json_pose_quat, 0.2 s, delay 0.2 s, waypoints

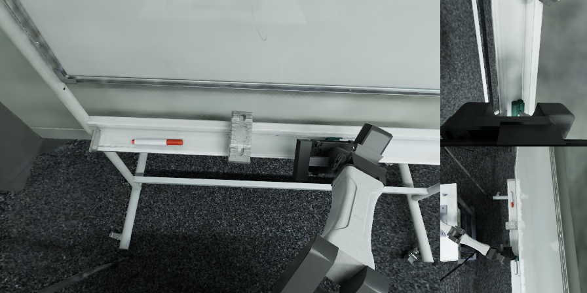R 565 -335 28, 64 7 -76, 77 -5 64, 27. Camera 240 -28 695, 45 -1 -89, 0 -100 1
{"arm": {"position": [0.565, -0.335, 0.028], "rotation": [0.211, 0.672, 0.655, 0.272], "gripper": 0.027}}

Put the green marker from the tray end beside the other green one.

{"arm": {"position": [0.565, -0.339, 0.148], "rotation": [0.250, 0.657, 0.653, 0.281]}}
